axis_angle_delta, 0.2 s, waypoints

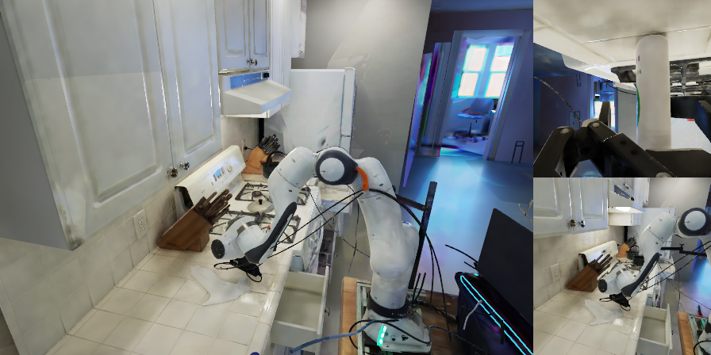R 475 -214 63, -30 -86 -41, 95 -32 0, 78. Camera 174 876 816, 25 -90 -37, -96 -27 0

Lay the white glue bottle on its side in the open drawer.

position: -0.2 0.0 -0.4; rotation: 0.81 -0.47 0.34 1.4; gripper: 3.8
